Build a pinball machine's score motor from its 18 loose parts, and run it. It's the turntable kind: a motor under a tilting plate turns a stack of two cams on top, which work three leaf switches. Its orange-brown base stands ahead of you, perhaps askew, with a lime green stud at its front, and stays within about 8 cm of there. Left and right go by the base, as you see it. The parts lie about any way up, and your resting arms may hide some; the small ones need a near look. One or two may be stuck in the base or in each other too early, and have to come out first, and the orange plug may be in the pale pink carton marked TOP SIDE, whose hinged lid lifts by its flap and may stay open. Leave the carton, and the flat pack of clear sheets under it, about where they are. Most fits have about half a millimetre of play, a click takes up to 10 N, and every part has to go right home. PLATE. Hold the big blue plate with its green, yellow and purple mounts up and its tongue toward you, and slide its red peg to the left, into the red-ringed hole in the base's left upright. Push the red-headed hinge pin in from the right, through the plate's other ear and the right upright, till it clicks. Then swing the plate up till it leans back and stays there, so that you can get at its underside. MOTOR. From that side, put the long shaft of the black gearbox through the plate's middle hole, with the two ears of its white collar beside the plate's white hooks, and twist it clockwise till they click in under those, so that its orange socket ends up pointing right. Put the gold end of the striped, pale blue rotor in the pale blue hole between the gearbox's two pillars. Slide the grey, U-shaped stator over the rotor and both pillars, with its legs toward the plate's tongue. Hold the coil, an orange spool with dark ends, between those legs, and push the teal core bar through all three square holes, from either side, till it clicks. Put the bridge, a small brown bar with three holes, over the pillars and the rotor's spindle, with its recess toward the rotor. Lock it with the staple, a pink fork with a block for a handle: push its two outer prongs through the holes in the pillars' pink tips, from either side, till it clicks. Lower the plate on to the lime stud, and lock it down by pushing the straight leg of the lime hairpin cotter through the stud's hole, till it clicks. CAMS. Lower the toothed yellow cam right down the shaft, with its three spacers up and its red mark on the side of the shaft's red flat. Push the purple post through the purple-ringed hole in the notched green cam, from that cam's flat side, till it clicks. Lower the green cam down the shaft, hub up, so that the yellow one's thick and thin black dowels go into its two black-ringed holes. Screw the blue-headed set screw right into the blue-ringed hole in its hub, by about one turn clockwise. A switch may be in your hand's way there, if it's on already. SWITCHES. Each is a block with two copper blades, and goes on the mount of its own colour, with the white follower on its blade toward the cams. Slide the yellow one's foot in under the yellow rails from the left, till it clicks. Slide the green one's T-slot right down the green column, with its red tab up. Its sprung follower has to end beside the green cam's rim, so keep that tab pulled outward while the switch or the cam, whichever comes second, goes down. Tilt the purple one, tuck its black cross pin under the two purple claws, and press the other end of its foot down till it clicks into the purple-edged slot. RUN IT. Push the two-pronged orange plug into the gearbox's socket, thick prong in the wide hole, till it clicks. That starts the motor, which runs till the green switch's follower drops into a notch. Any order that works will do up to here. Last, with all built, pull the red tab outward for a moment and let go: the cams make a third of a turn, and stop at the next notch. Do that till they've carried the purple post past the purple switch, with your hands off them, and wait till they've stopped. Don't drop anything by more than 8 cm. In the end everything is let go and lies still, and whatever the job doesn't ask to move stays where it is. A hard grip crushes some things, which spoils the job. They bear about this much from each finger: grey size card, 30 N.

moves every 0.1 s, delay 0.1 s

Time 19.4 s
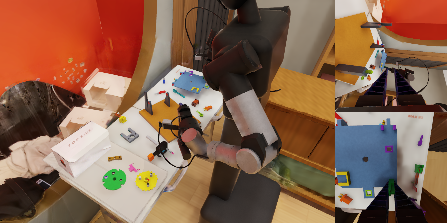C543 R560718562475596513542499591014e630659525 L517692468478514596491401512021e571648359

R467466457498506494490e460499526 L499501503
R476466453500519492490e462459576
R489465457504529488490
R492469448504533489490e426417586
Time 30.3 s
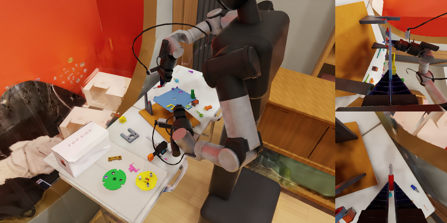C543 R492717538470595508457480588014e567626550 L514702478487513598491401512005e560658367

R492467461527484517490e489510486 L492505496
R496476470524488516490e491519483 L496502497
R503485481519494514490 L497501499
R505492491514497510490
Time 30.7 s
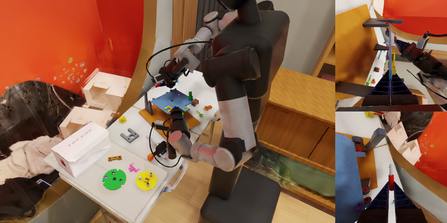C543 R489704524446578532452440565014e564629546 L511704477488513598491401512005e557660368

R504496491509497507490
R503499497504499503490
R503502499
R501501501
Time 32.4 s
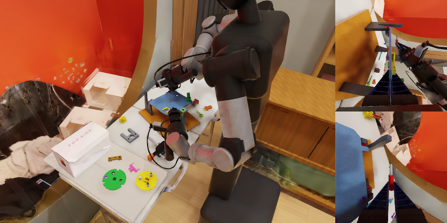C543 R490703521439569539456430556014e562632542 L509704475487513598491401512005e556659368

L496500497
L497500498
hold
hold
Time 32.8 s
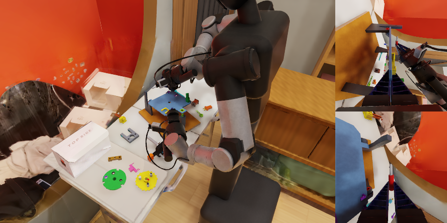C543 R490703521439569539456430556014e563632543 L507704474487513598491401512005e555660368

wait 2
R512499507501501499490 L500503499502500502496
R524498514502503498490 L501506498504500503496
R540501508498500499490 L501507498504500503496
R551503497493497502490 L501507499504500503496
R554510503496497503490 L501506499504500503496
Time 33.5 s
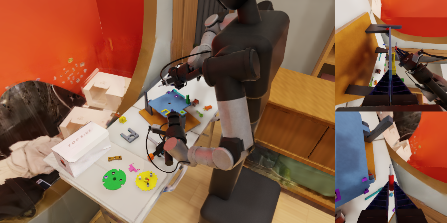C543 R502702525440570539457431558014e568632548 L508706474487508599495400508005e556662371

R549513511501498504490 L501506499504500502496
R530521506502500500490 L501506499504500502496
R511527496502500496490e511522491 L501506499504500503496
R496517492e504519489 L501504500
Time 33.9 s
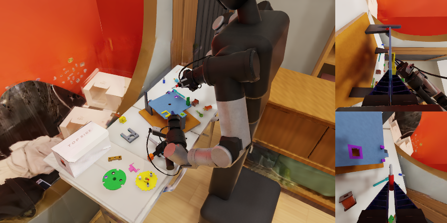C543 R518709527438568538457430557014e580635552 L508709473487502599499400502005e555664375

R495509494
R494501496 Le497498496
R496500498 Le497498496
R497499499
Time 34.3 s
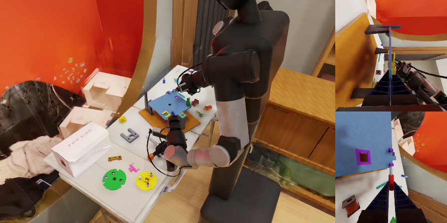C543 R517713526439569539457430556014e580640549 L508709473487500599500400500005e554665377

R498499498
R498498498
R498498499
R498499499
hold
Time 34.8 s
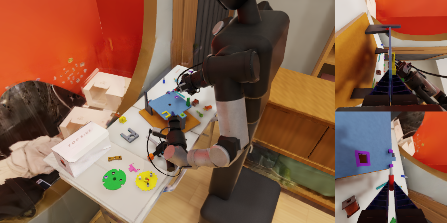C543 R517713525439569539457430556014e580640549 L508709473487500599500400500005e554664376

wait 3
R499499499
R497499498
R496500497
R496500497
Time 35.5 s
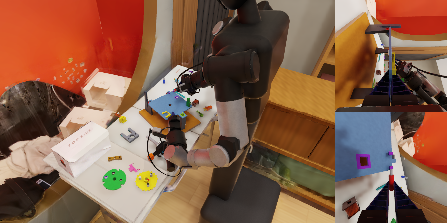C543 R516713524438569538457430556014e579640549 L508709473487500599500400500005e554664376

R496500497
R495499497
R497500499
hold
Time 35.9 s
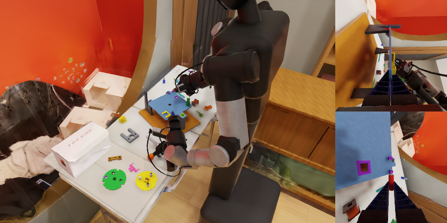C543 R514712523438569538457430556014e578641548 L508709473487500599500400500005e554664376

hold
hold
R498500498
R496500496
R493500495
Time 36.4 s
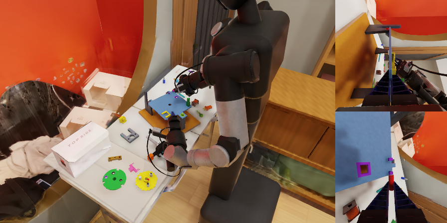C543 R514713523439569539457430556014e577641547 L508709473487500599500400500005e554664376

R492500494
R493500495
R496500497
R496500497
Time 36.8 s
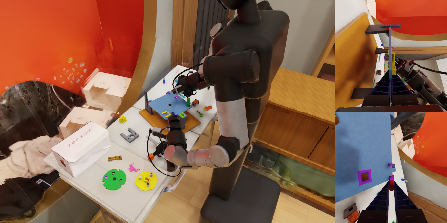C543 R511713521438569539457430556014e575642545 L508709473487501599500400501005e554664376

R495500496
R495500496
R496500497
R497500498
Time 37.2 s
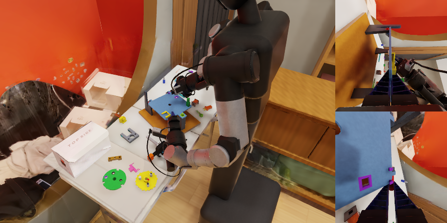C543 R509713520438569538457430556014e574642544 L508709473487501599500400501005e554664376

R498500499
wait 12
R499500499
R500500500
R500500500499499500514 L500500500500500500514
R500500500499499500513 L500500500500500500512
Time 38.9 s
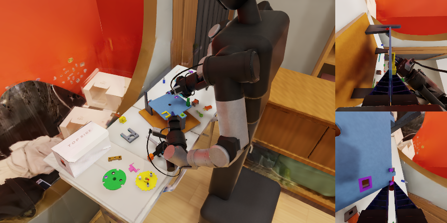C543 R509713520439569538457430556015e574642544 L508709473487500599500400500006e554664376

R500500500500500500510 L499501500500499500509
hold
hold
L499502499
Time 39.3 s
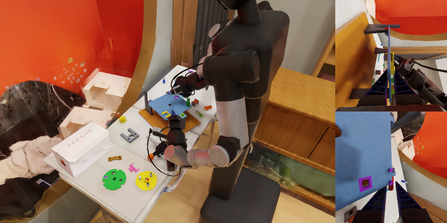C543 R509713520438569538456430556026e574642544 L508709473487500599500400500016e554664376

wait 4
R505495497 L501500492
R509490494 L502500485
R516484488496499498500 L504500474
R522480484493499496500 L505499468
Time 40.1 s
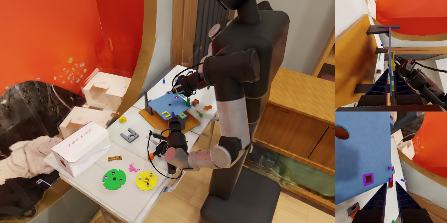C543 R512710518439570538456431557026e575641545 L508709469486500599500400500016e555663374

R521485484485500492495 L506502464495501501500
R518493483479500489495 L508504463491502502500
R519496487477501486500 L508504469479502507540
R523500486475501483500 L509505476468501512540
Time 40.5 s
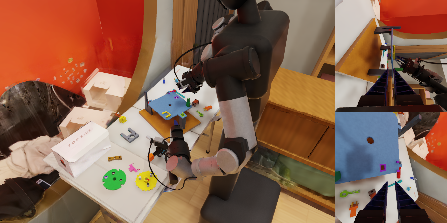C543 R521707511451585519447453571021e580636552 L511711455487512599503401512023e558656364

R523503490472503482500e533480523 L507495473466501522540e525448457
R524506491469505482500e537483520 L504491466467502528528e520444463
R521507494466509484500 L494497460470501529516
R517505496464512487500 L491503461474502528505
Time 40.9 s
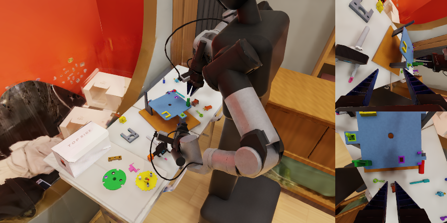C543 R533709504476595479443504582021e593628560 L511714440476553581533425558075e566637349

R510502499463516492500 L486516459475503528500
R506501501463520495500 L481523458476503529500
R503501504464523497500 L481526468482502529500
R500501506465525499500e541532481 L485527478486504529500
